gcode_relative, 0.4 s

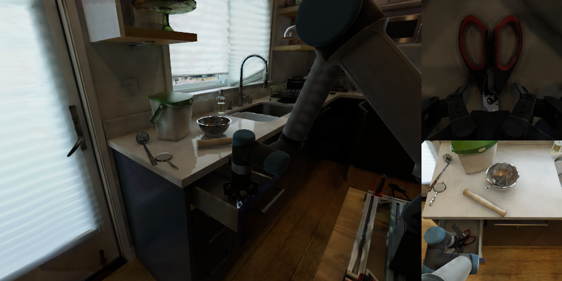R 539 77 -130, 10 -12 -99, -74 -67 0, 60. Camera 156 657 393, 63 -68 -36, -74 -67 -2

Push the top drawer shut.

G91 G1 X-4.5 Y-4.2 Z67.3 A0.0 B0.0 C0.0 S60.6
